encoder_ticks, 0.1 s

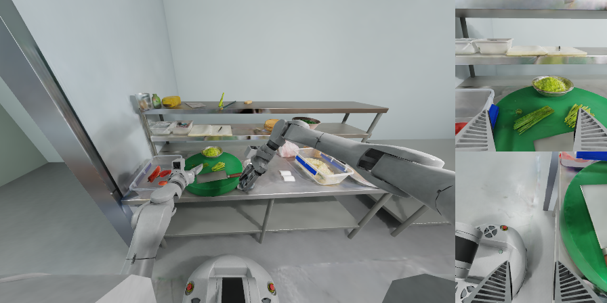R joints -4 -43 -68 -85 14 -26 78, 396 -58 174, -9 49 -86, 99 17 0, 61. L joints 84 0 -1 -129 -1 41 0, 493 236 215, 96 1 -27, 1 -100 2, 119. Base. Camera -116 28 664, 87 -1 -50, 0 -100 1
2001,1557,1271,1082,2213,1756,2933,61,3002,2046,2038,580,2033,2511,2052,119,0,0,2048

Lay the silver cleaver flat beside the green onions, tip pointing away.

2001,1557,1271,1081,2212,1755,2933,62,3002,2046,2038,580,2034,2511,2053,119,9,1,2048
